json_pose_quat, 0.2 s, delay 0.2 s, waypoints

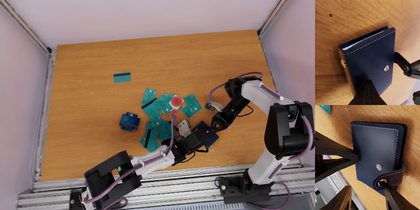R 233 -212 54, -44 51 -74, 43 -61 -67, 37. L 207 -154 27, 32 -59 -74, 35 -65 67, 0. Camera 68 32 864, 34 -1 -94, -9 -100 -2
{"right": {"position": [0.233, -0.212, 0.054], "rotation": [0.331, -0.886, -0.294, 0.139], "gripper": 0.037}, "left": {"position": [0.207, -0.154, 0.027], "rotation": [0.348, 0.905, 0.228, 0.090], "gripper": 0.000}}

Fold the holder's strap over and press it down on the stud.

{"right": {"position": [0.229, -0.190, 0.049], "rotation": [0.346, -0.882, -0.298, 0.119], "gripper": 0.038}, "left": {"position": [0.203, -0.151, 0.021], "rotation": [0.332, 0.913, 0.223, 0.080]}}
